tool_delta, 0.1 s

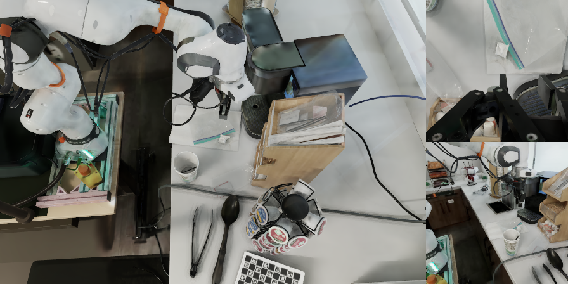R 46 802 521, 1 100 0, 17 -1 99, 41. Camera 1002, 0 89 45, 100 0 0

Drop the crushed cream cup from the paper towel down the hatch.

R500489543499500507501
